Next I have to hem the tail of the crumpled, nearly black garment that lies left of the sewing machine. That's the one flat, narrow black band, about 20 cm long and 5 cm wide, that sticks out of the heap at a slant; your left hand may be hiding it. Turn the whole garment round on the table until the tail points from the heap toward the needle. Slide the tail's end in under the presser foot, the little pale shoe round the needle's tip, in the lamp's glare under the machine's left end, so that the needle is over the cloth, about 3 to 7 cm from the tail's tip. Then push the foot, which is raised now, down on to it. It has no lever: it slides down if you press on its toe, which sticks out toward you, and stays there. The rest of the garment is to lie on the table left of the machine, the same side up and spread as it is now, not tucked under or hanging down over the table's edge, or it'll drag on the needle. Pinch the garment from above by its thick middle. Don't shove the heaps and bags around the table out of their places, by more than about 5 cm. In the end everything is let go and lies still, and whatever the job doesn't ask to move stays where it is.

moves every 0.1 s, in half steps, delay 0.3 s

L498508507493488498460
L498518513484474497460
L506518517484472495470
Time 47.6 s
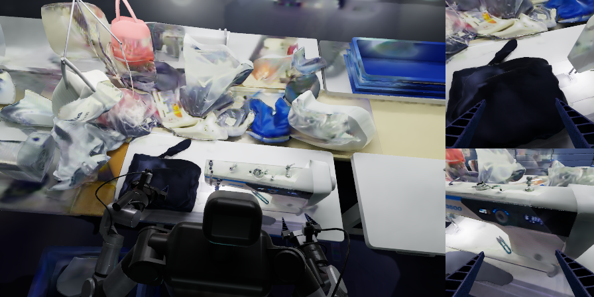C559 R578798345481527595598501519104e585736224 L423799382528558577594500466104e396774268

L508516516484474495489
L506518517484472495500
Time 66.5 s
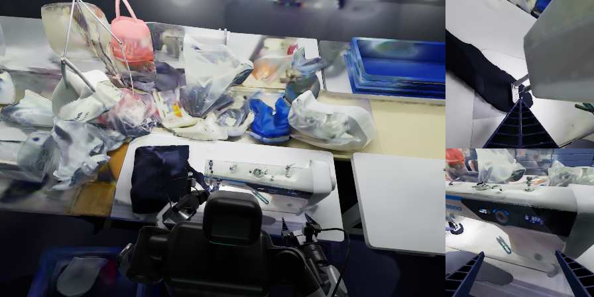C559 R578798345481527595598501519104e585736224 L484844396549550571581445483000e413791293

L502506499
L503506501
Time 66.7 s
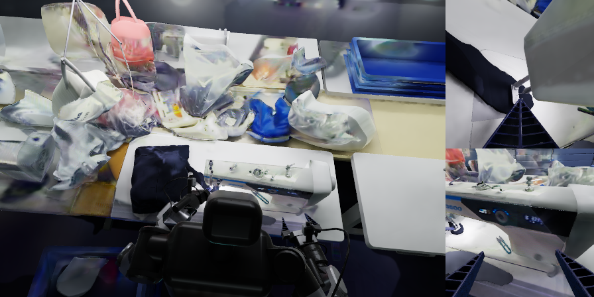C559 R578798345481527595598501519104e585736224 L484845396549550571581445483000e414791294

L501504502
L500506500
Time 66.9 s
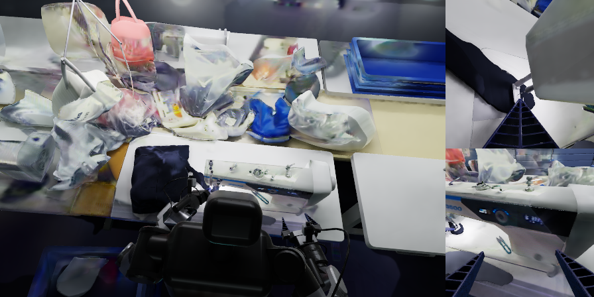C559 R578798345481527595598501519104e585736224 L484846396549550571581445483000e414791294

L500510500
L499510498
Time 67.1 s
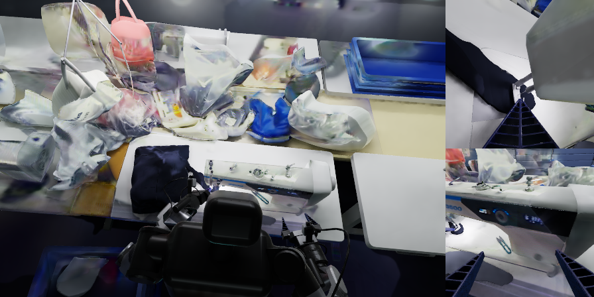C559 R578798345481527595598501519104e585736224 L484846396549550571581444483000e414791294

L499510498
L499510498
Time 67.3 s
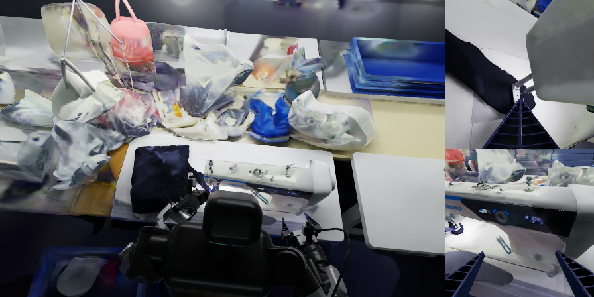C559 R578798345481527595598501519104e585736224 L484846396549549572581444483000e414791294

L499508498
L499510498
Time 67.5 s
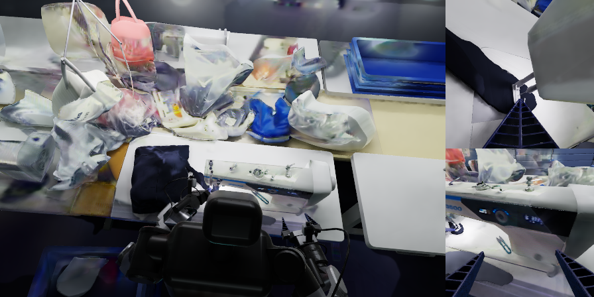C559 R578798345481527595598501519104e585736224 L484847397549549572581444482000e414791294

L500512500
L499512498
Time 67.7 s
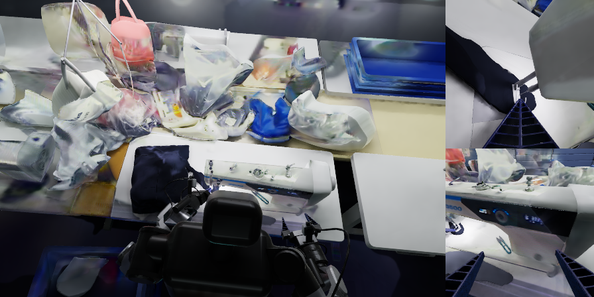C559 R578798345481527595598501519104e585736224 L484848397549549572581444482000e414791294

L497514497
L500500500500500500500
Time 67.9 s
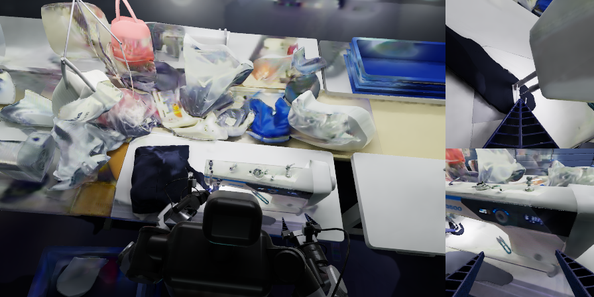C559 R578798345481527595598501519104e585736224 L485848397549549572581444482000e414791295

hold
hold
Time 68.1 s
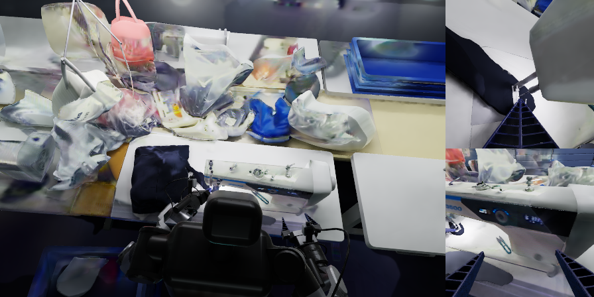C559 R578798345481527595598501519104e585736224 L485848397550549572581444482000e415791295

hold
hold
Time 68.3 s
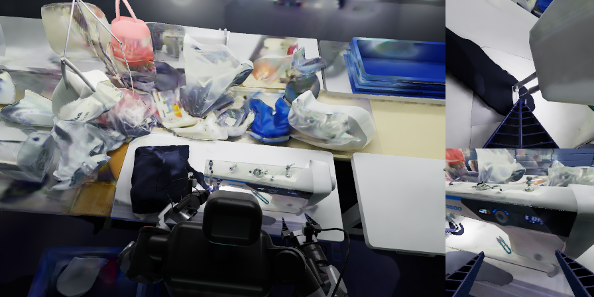C559 R578798345481527595598501519104e585736224 L485848397550549572581444482000e415791295

hold
hold
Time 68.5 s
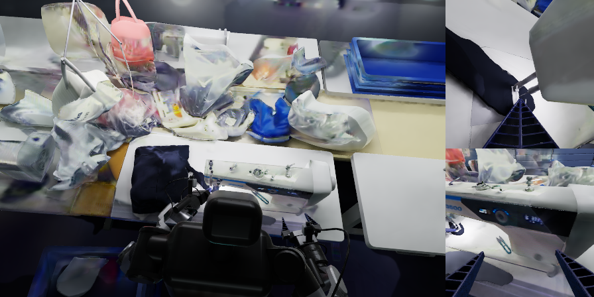C559 R578798345481527595598501519104e585736224 L485848397550549572581444482000e415791295

hold
L482474472
L466448444
L470452455502500499540
L485470474501500497540
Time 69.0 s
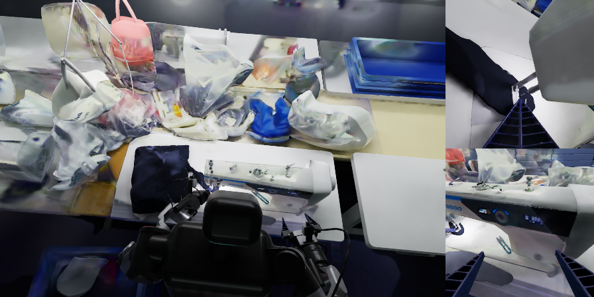C559 R578798345481527595598501519104e585736224 L484847396550549572581444482000e414791293

L487480481501500497540
L487482479502500499540
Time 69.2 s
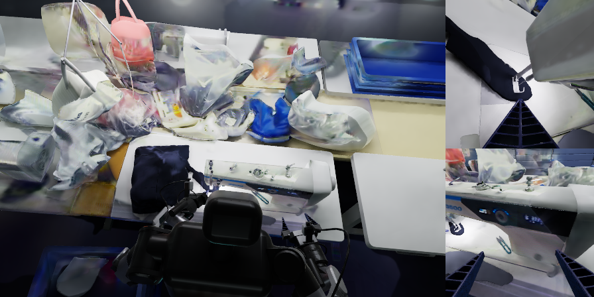C559 R578798345481527595598501519104e585736224 L481843390549549572581444482005e410789288

L487482479502500499531
L487482481500500500517
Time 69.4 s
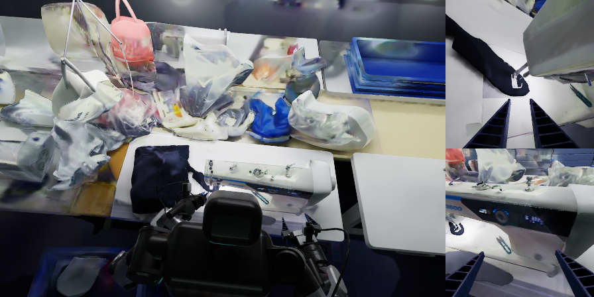C559 R578798345481527595598501519104e585736224 L479840388550549572581444482037e408788285

L488484483500500500505
L494486487
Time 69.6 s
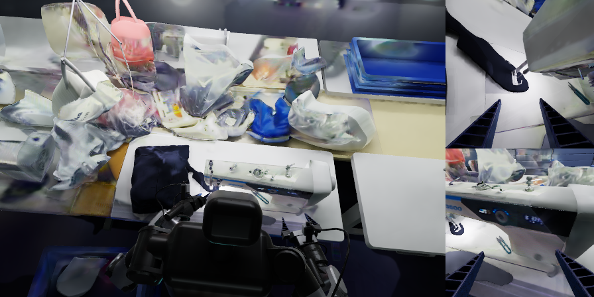C559 R578798345481527595598501519104e585736224 L478839385550549572581444482064e407787282

L480464465
L465440440
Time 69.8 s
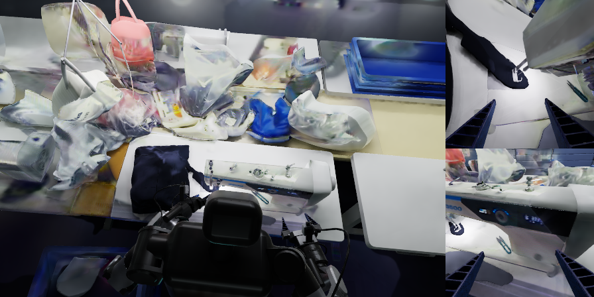C559 R578798345481527595598501519104e585736224 L476838383549549572581444482074e405786280

L476458460
L494484489
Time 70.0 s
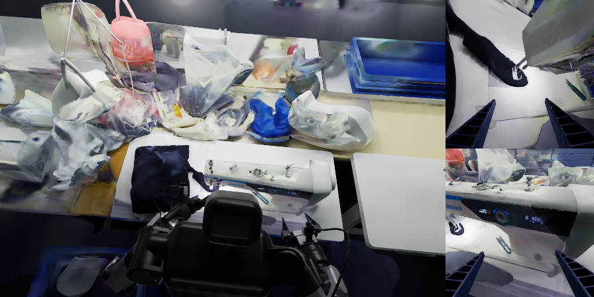C559 R578798345481527595598501519104e585736224 L475836381549549572581444482075e404784278

L501496502
hold
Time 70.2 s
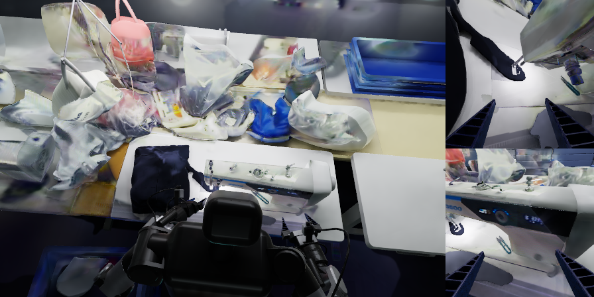C559 R578798345481527595598501519104e585736224 L472831375549549572581444482075e400780273

hold
hold
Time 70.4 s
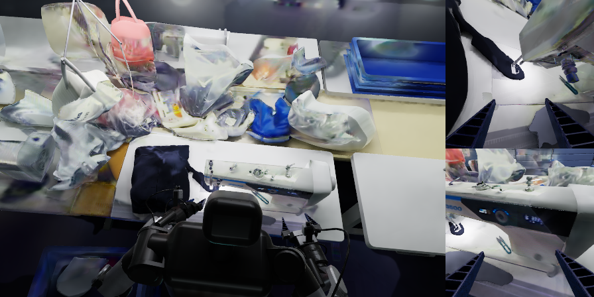C559 R578798345481527595598501519104e585736224 L471830374549549572581444482075e400779272

hold
hold
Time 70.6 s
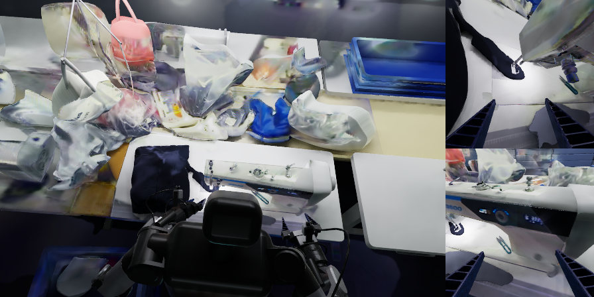C559 R578798345481527595598501519104e585736224 L471830374549549572581444482075e400779272

hold
hold
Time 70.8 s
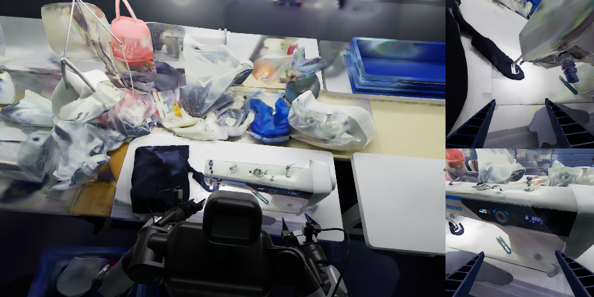C559 R578798345481527595598501519104e585736224 L471830374549549572581444482075e400779272

hold
hold
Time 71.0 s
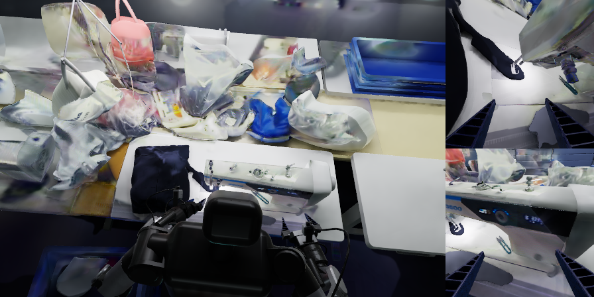C559 R578798345481527595598501519104e585736224 L471830375550549572581444482075e400779272

hold
hold
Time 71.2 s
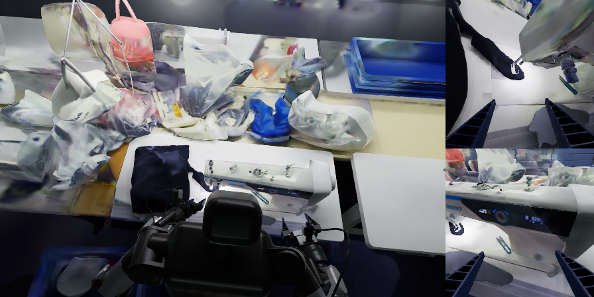C559 R578798345481527595598501519104e585736224 L471830375550549572581444482075e400779272

hold
hold
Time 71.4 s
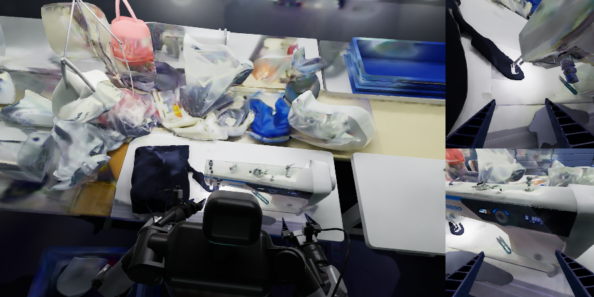C559 R578798345481527595598501519104e585736224 L471830375550549572581444482075e400779272

done
